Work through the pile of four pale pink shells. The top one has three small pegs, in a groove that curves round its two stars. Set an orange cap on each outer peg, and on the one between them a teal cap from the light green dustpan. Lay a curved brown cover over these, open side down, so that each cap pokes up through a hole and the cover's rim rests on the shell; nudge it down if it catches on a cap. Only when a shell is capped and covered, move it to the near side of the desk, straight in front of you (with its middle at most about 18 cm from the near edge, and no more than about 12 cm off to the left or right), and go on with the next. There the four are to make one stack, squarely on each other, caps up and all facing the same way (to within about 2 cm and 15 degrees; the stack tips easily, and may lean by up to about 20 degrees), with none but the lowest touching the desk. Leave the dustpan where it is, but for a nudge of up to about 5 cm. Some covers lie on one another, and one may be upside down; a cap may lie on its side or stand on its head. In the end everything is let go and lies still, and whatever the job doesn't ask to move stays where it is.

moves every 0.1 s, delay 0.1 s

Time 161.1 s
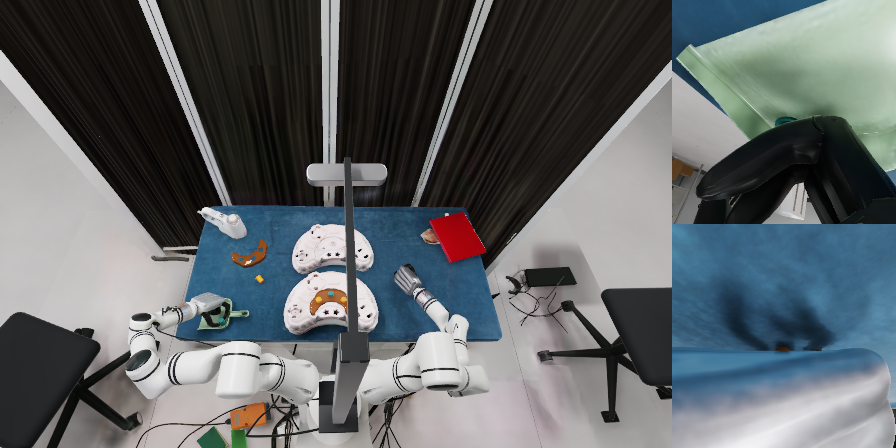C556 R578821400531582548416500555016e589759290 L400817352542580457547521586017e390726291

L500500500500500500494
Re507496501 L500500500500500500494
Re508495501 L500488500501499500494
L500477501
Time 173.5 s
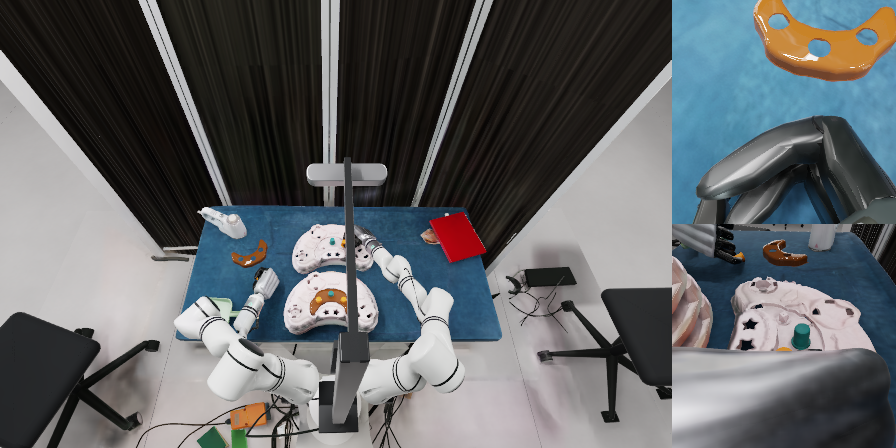C556 R512808430415552495494500600016e572745335 L430819395457576548574499567030e411735330

R498503499 L500503499499500500495
R498501499500500500520 L500501500500500500476
R499501499500500500520 L500500500500500500477
R499500499499500501509 L500500500500500500495
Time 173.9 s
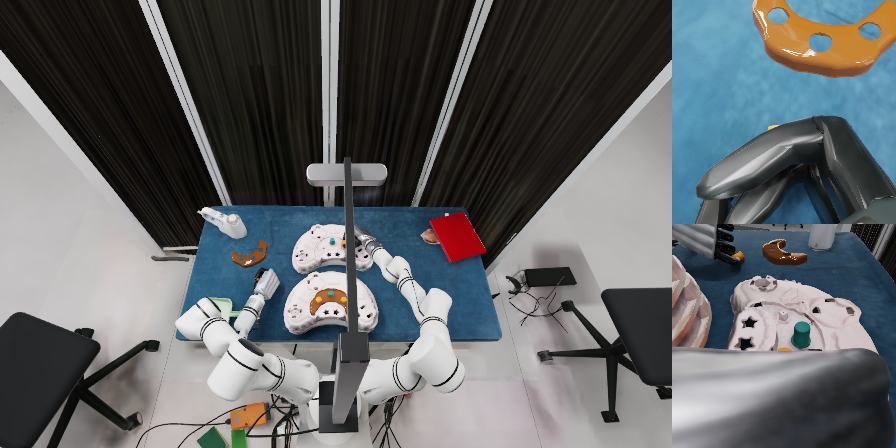C556 R512809430415552495494500600020e572745335 L430820395457577548574500567016e411736329

L500500500500500500495
R502491500500499499500 L501488500499499498495
R502481500500499498500 L501477501498498496490
R516482497500498495515 L508475508496497491490
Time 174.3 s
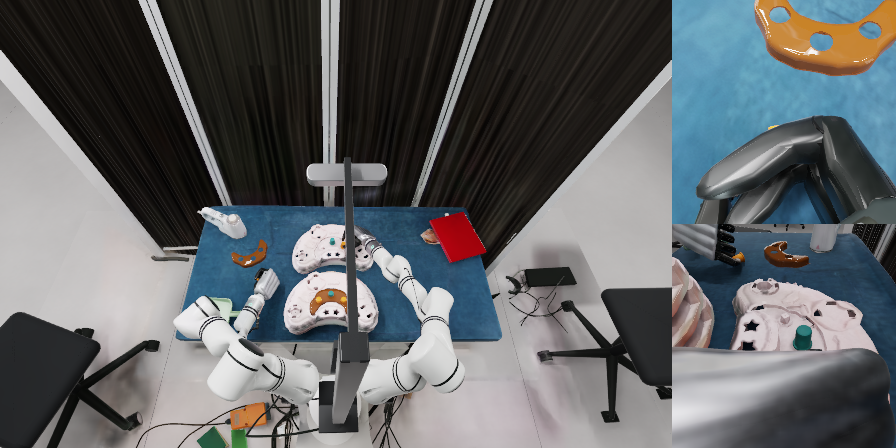C556 R512805430415553494493500600024e576742336 L430817394459579546573499568016e410732331

R530489493499496493515 L515481511494496488490
R533495494499497493509 L516486510495496490490
R532501493499497493517 L517490510496496490490
R532506491499496493516 L518493511495496489490
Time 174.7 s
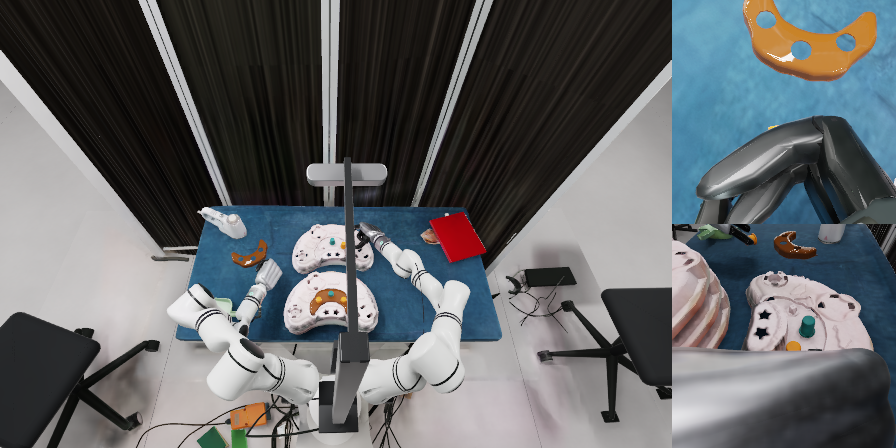C556 R523802427421561489488502599043e586735337 L436811398469588537568493573016e409724335

R535507492499497493509 L518492511495496489490
R533510492499497493516 L518492511495496489490
R532514491499496493516 L519493511494496488490
R532515492499496493510 L519492511495496489490
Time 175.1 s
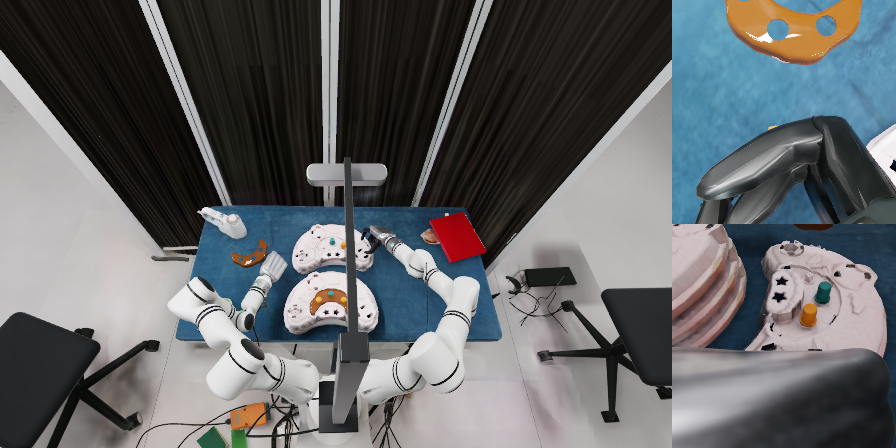C556 R534806425428568485483503598058e591730337 L442809401480594529563489577016e410720338

R533517493499497493514 L518491512495496489490
R531519492499497494514 L520492512494496488490
R528519493499497494508 L517492511495496490490
R518520496499498496505 L521492512494495488490
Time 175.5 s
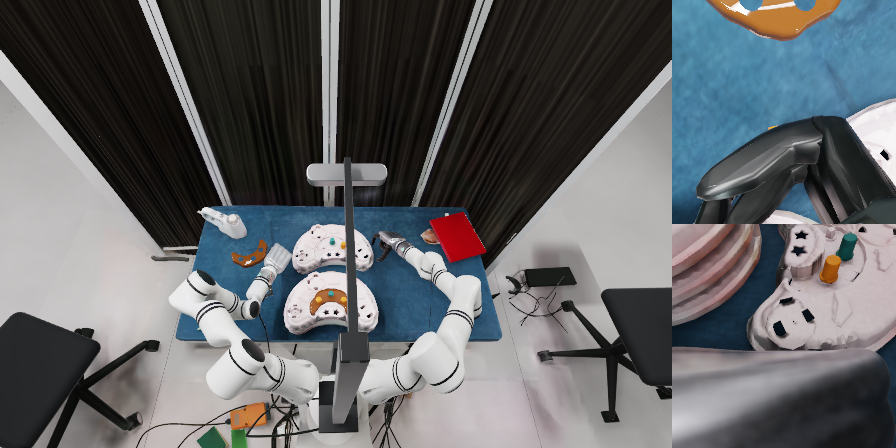C556 R547812422435574481478506597071e592728336 L450806405495598520555486582016e412715340

R507522497500499497500e489517498 L526491515492494484490
R500514497e493513497 L528489518493494484490
R500505498 L527491518493494484490
L528494517492494484490
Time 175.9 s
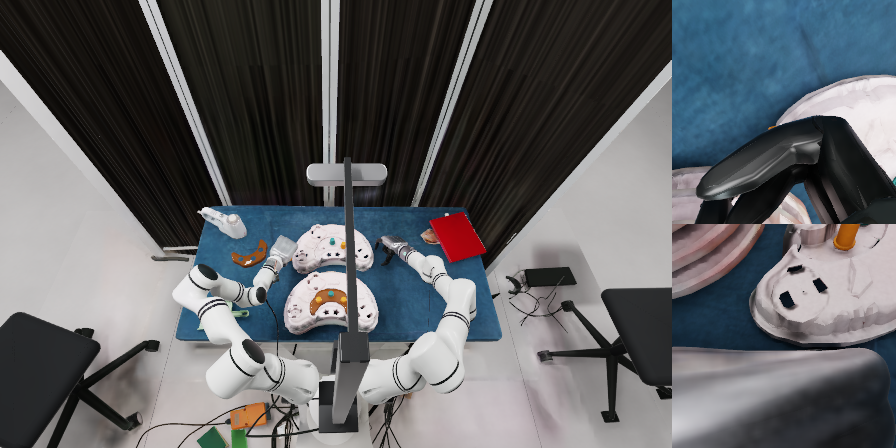C556 R550819421439577480477506597073e590732336 L461803411518598508543485589016e414712343

L527496517492494484490
L528498516492494483490
L527499516492494484490
L527499516492494484490
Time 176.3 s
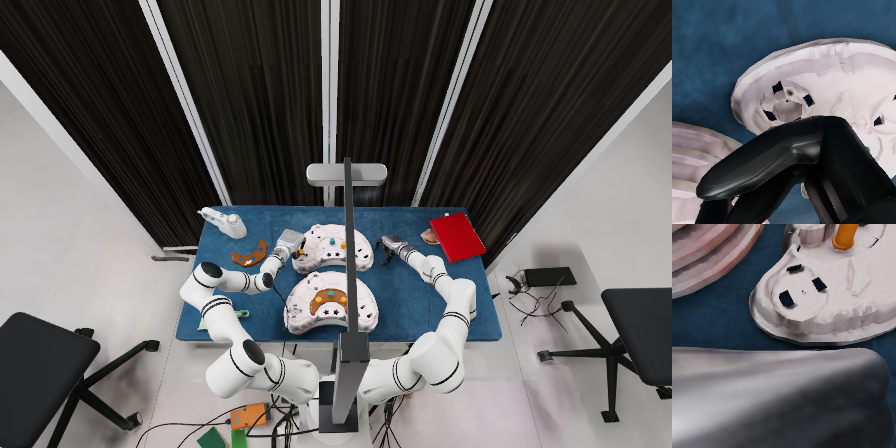C556 R550819421439577480477507597073e590732336 L472803418541591499531488594016e417714344

L528498516492494483490
L528499516492494483490
L526499515492494484490
L517500509495496491490
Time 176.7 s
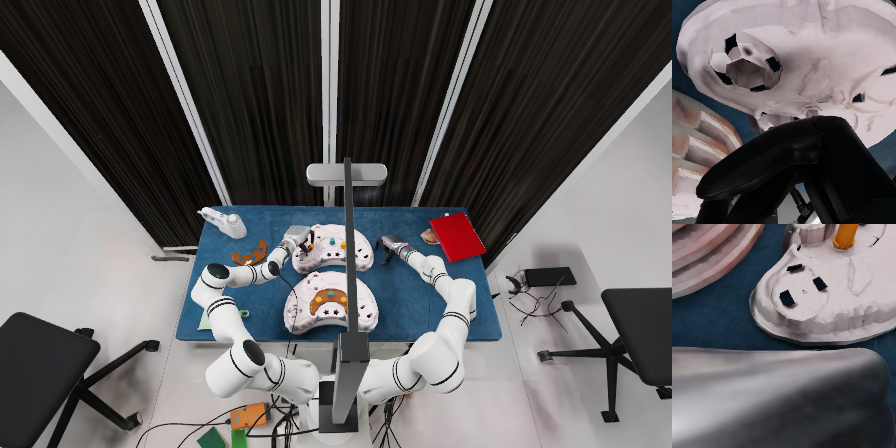C556 R550819421439576480477507597073e590732336 L481802423560580494521492597016e421718345

L514500508496497492490
L516499509496497491490
L514500509496497492490
L512500507496497493490
